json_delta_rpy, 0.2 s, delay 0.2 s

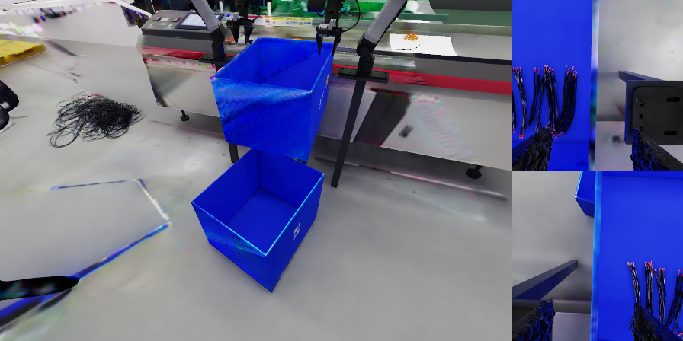R -69 -197 120, -37 -3 -93, 1 100 -3, 52. L -12 217 121, -30 -1 -95, 3 100 -2, 52. Camera -1169 -341 519, 64 29 -71, 37 -93 -5

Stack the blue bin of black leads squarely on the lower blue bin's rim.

{"right": {"position": {"x": -0.8, "y": 0.5, "z": -8.6}, "rotation": {"roll": 0.3, "pitch": 0.0, "yaw": 0.0}}, "left": {"position": {"x": -0.4, "y": -2.4, "z": -8.1}, "rotation": {"roll": -0.3, "pitch": -0.1, "yaw": 0.1}}}
